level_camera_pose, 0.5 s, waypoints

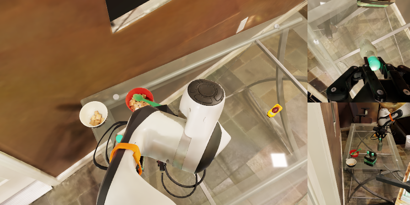R 101 737 220, 0 100 -2, 0 2 100, 26. Camera 958, 0 89 45, 100 1 0
R525684305500600498500502600026

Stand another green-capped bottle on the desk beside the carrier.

R535696310500600500501500600000
